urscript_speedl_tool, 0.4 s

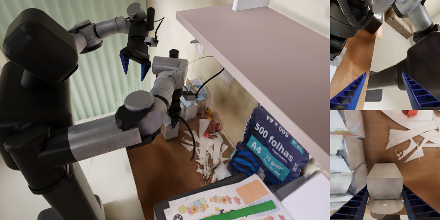R 26 725 677, 7 100 4, 35 1 -94, 62. L -122 527 746, -1 43 -90, -71 -64 -29, 79. Camera 816, 0 69 72, 100 0 0

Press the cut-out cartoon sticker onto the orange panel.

speedl(in_tool([0.004, -0.003, 0.012, 0.00, 0.00, 0.00]), a=5) # right
rq_move(109) # right
speedl(in_tool([0.000, 0.000, 0.000, 0.00, 0.00, 0.00]), a=5) # left
rq_move(59) # left
